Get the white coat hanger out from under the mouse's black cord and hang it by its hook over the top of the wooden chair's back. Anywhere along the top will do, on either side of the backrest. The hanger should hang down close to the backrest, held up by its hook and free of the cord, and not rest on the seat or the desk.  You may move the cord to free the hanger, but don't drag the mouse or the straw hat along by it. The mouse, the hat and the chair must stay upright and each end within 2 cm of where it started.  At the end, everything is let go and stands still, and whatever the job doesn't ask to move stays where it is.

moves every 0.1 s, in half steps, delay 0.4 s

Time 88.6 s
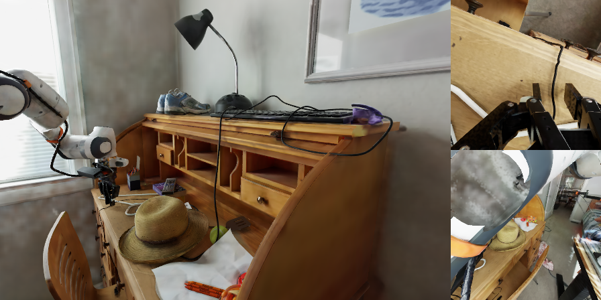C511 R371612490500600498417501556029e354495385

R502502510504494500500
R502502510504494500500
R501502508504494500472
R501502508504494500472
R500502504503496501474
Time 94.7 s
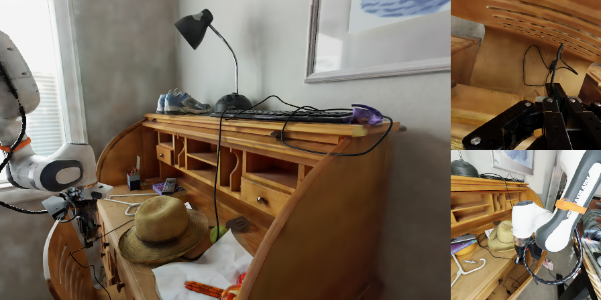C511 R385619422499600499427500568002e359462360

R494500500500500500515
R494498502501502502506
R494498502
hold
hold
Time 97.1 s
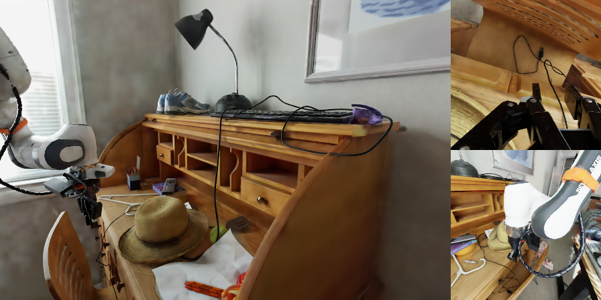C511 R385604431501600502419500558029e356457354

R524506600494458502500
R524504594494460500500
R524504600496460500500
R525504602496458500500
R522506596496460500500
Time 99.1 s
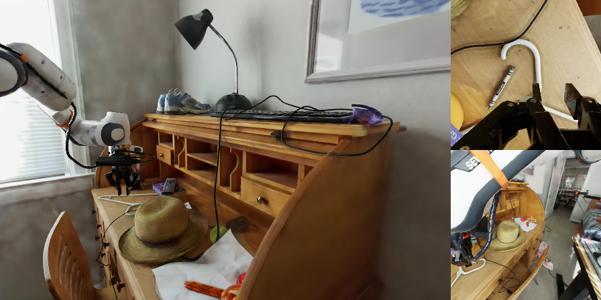C511 R392596482499600502400499495029e365482374

R507514512497490497500
R505512509495492498500
R505512507495492498500
R505512507495492498500
R505512507497494497500
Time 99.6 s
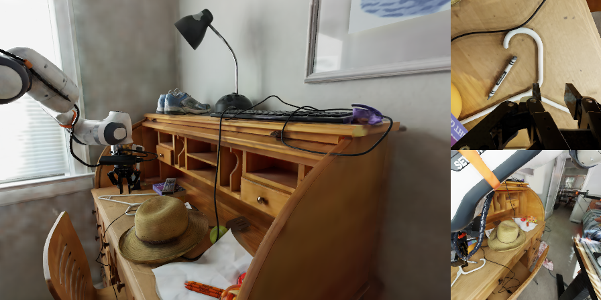C511 R392596485499600502400499491029e365485376

R505510507
R505506502
R504500500
R506498498
R503496497
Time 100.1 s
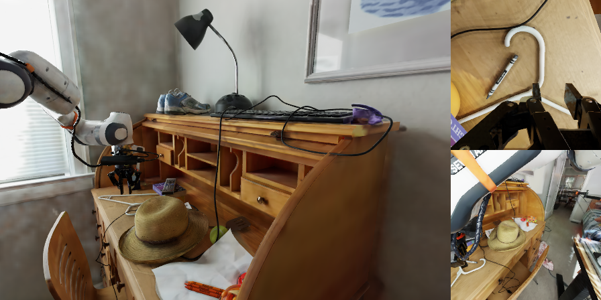C511 R392597486499600500401499488029e365487377

R501498497
R499498496
R499498496
R499498496
R499498496
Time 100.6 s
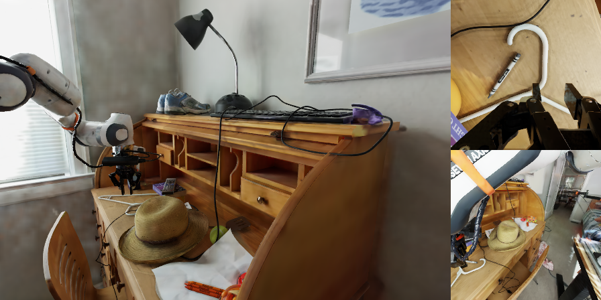C511 R393598486500600500401500487029e365489378

R499498496
R499498496
R499526496
R499548496
R497560499
R497568503
R499564509
R500554511
R503544514
R504530516
R505526518
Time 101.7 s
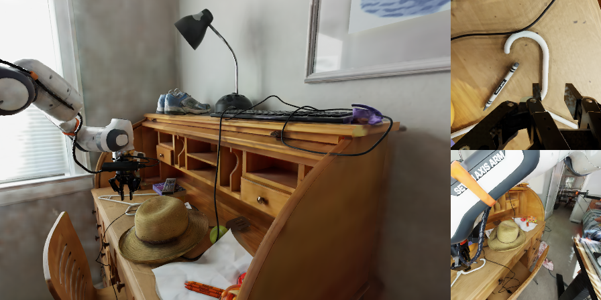C511 R393604484500600498401499487029e365491379

R505524518
R505526518
R505530518
R505530518
R505524518
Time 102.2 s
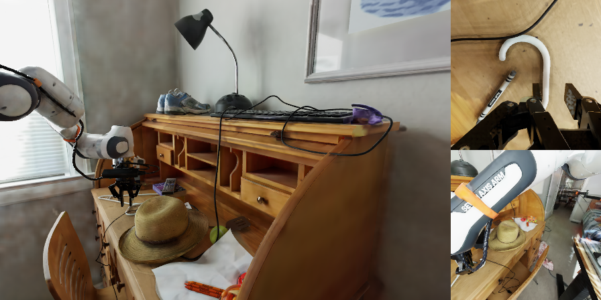C511 R392610484499600498401499487029e365494380

R505518518
R505512518
R505510518
R507510517
R504510516
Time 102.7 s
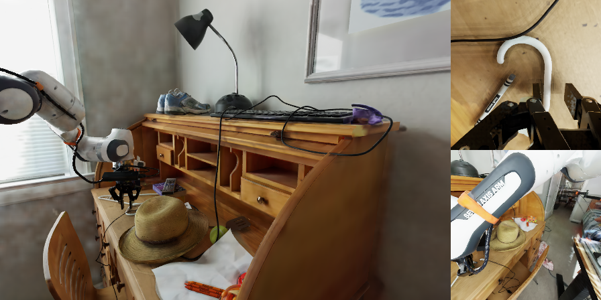C511 R392613484499600498401499487029e365496381

R502510510503502501472
R500506506502502499472
R499502503500502500474
R500500500500500500484
R499500498500502500493
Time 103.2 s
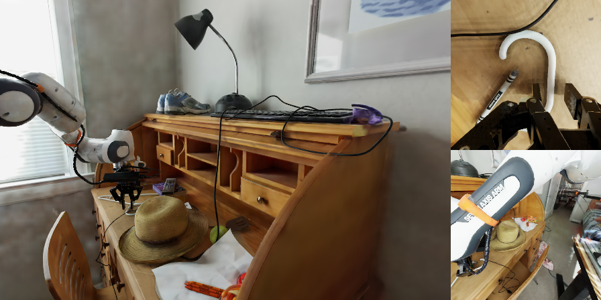C511 R393614485500600499401500487028e365497381

R499500498500502500493
R499500498500502500493
hold
hold
hold
hold
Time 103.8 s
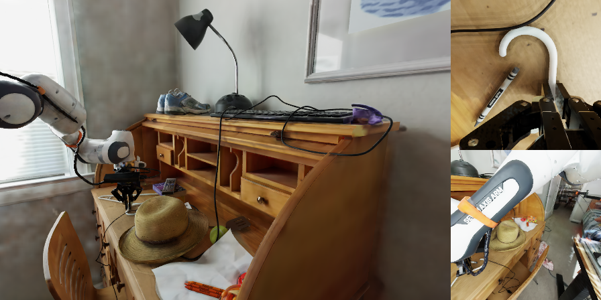C511 R393615486500600500401500487008e365498382

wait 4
R499488498
R499476498
R479474495
R461470494
R433470494
R412470494
R424474491
R426470471497484499493
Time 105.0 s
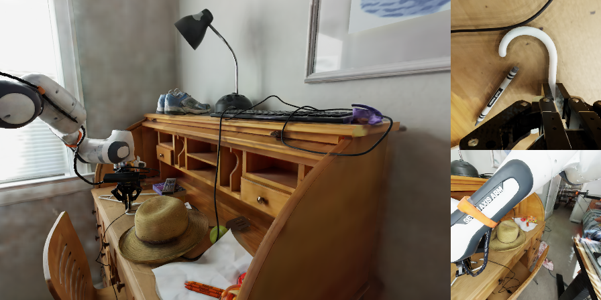C511 R393614487500600500401500489008e365497382

R434468451496470500493
R436460430495458498493
R438454417495450498493
R455456428497460497493
R460448419499460496493
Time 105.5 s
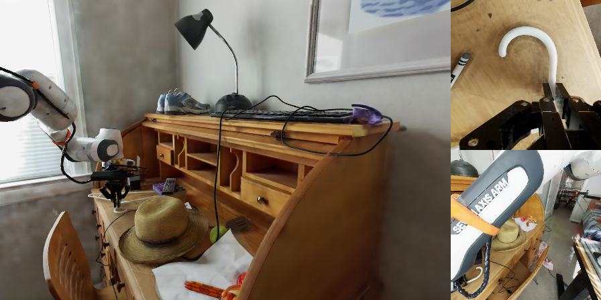C511 R379613487500600500401500486008e361493382

R464442413499456496493
R468444418499460496493
R467432403501456491493
R464422392501452487493
R465422383502450484493
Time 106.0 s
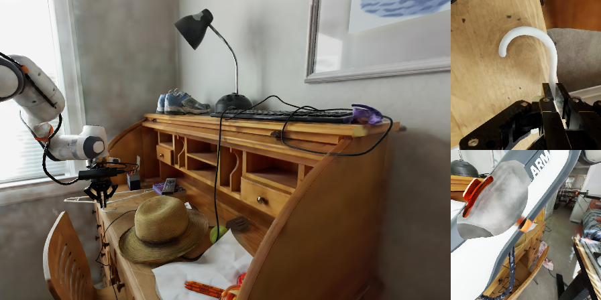C511 R368609479502600499407502464008e358482378

R467422377502452482493
R475430387502458484493
R481438385502460482493
R484444386501458480493
R489452399500464483493
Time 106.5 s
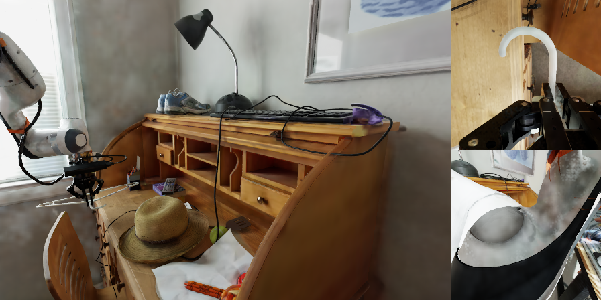C511 R362601466509600501419508442008e354468368

R485458396498462479493
R485462396497460475493
R488468414498466479493
R487472411497466475493
R488476408497466471493
